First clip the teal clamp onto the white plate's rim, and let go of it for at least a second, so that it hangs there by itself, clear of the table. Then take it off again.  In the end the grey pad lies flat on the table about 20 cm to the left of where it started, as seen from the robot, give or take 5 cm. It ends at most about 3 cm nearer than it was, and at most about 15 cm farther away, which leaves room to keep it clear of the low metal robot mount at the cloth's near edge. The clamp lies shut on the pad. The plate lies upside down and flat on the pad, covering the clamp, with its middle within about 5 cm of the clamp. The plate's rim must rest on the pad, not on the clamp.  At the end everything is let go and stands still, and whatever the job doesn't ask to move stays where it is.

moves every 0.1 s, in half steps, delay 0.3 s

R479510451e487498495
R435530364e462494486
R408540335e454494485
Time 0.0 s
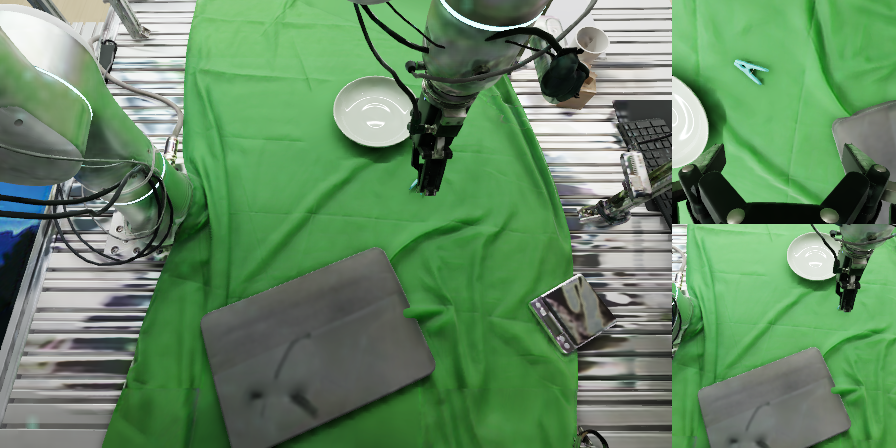C568 R535642331498600500499500600093e430489324

R424530393498510504500e471496492
R465514467500506503500
R496502498
hold
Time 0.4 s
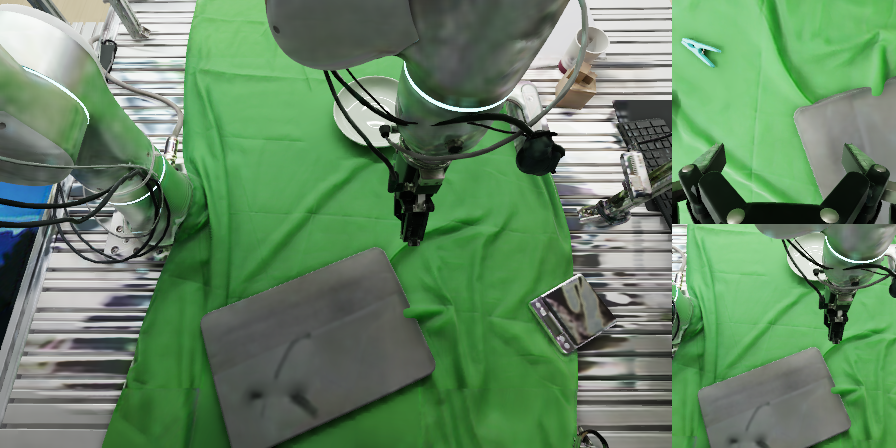C568 R526646311498600500498500600093e426488322

hold
R499500501e500500500
R497504503503496500500e503500500
R498508507504494502500e506500500
R497512508506494500500e510502499
R499514514508490500500e513502499
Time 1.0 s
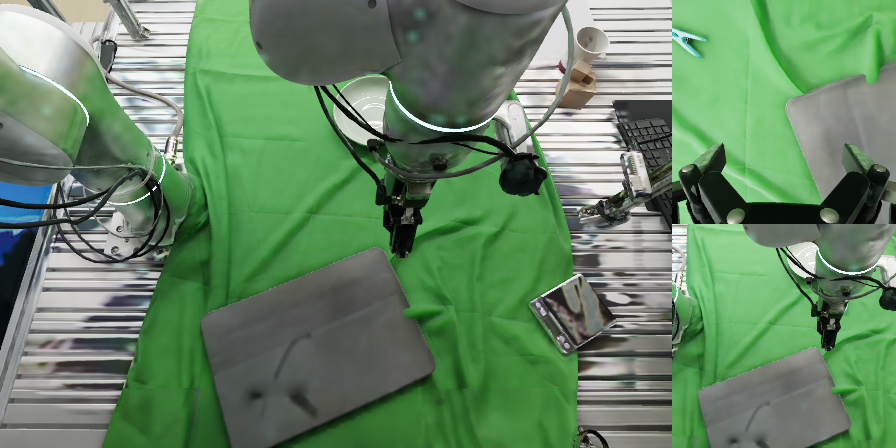C568 R524647309498600500498500600093e425488322

R501516518511486500500e517502498
R501518518513486499500e521504497
R506518521514484498500e523504498
R509520524514482498500e526504498
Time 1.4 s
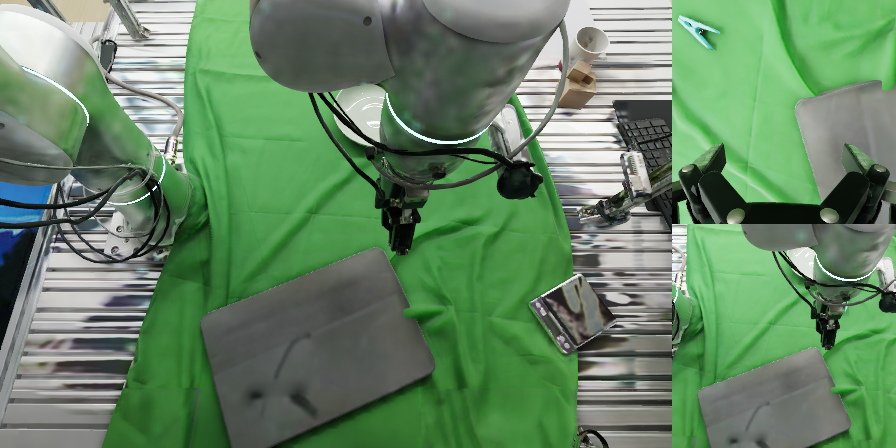C568 R523649312497600505491495599093e426488322

R509520524516482496500e530506497
R512522527516482494500e527506497
R513522526516482491500e529506496
R513522529517480489500e531508496
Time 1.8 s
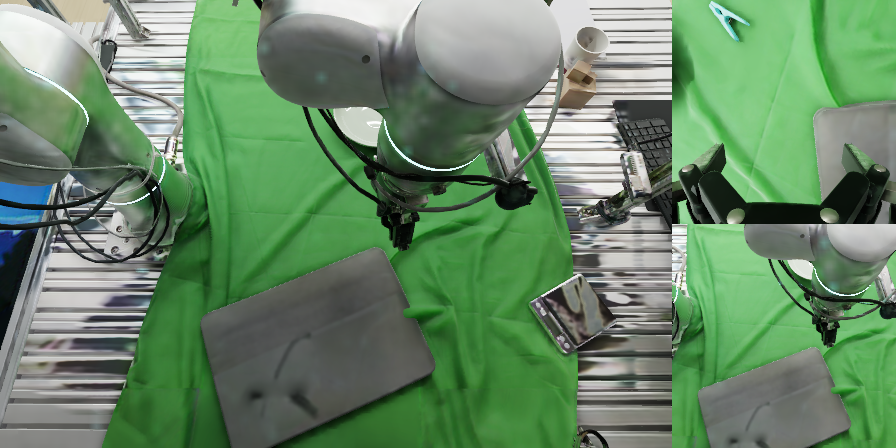C568 R522654317497599516476484596093e431489321

R516522529517480489500e534508496
R519522526516480488500e536510494
R523520525516480485500e536510494
R523520525516480482500e536512494
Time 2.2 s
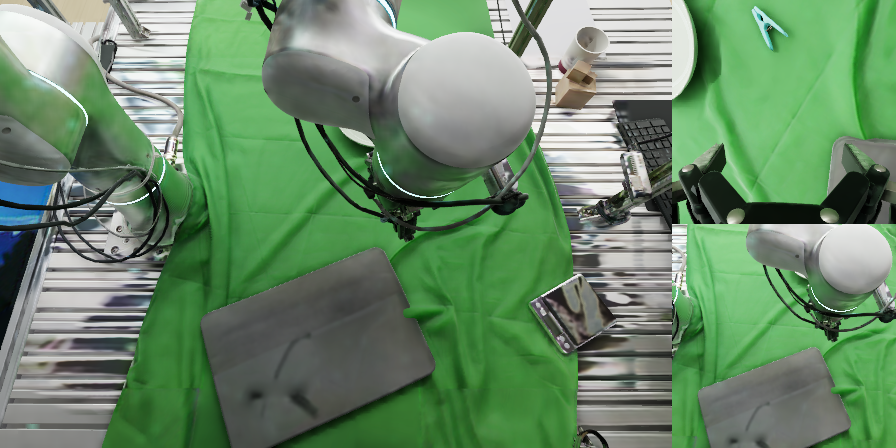C568 R523658324500596528460475588093e436490321

R526520522514482482500e536512494
R526520520514484482500e534512493
R527518521512484481500e534514493
R530518515511486479500e533514494
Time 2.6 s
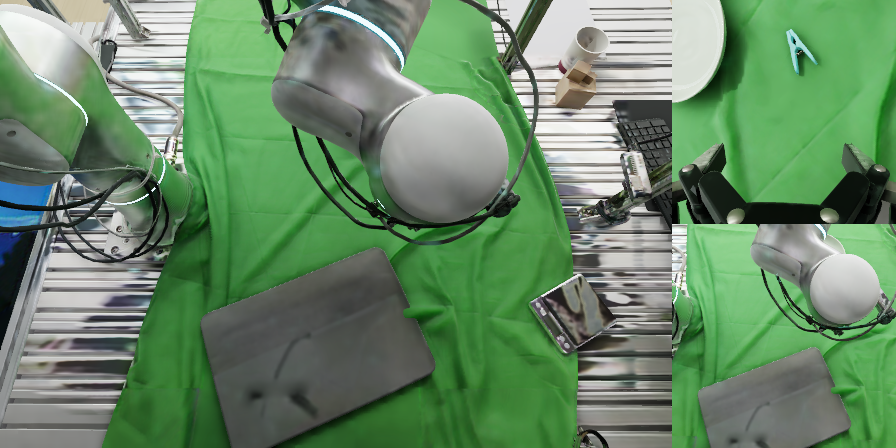C568 R527662330506592540442470576093e442492320

R530516515508486479500e533514494
R531516510505488479500e530514494
R531514510505488479500e529514493
R529514508505488479500e529514493
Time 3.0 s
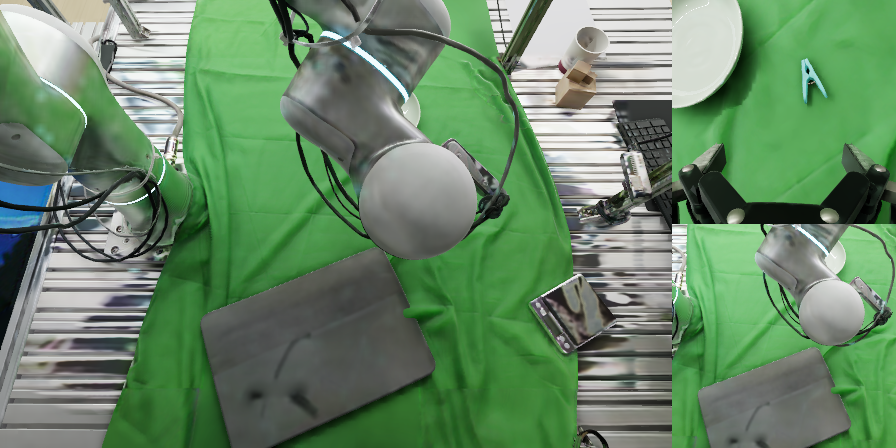C568 R531666335513586549428474565093e449494319

R529514506504490480500e529514493
R530514503502494482500e524514494
R528512501501494483500e523512495
R524510500499494484500e520510495
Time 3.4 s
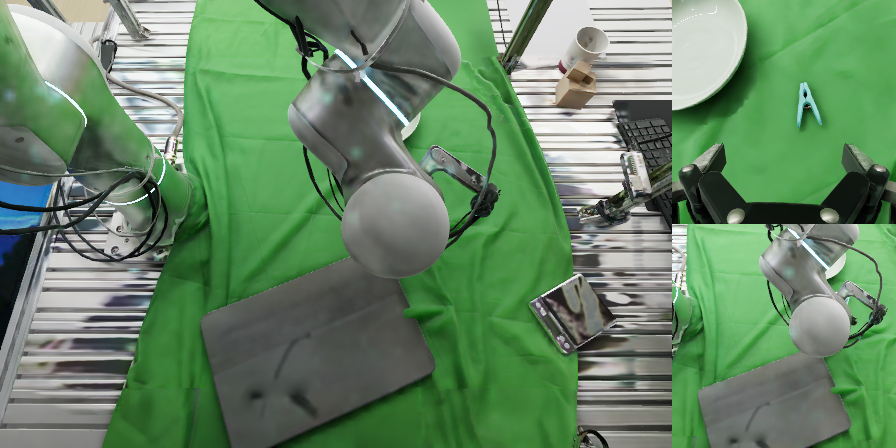C568 R536669338521582554419484556093e454497318

R523508498499496487500e517510495
R520508498500496489500e514508495
R517506498499496490500e513508496
R514504495500500494500e509506498
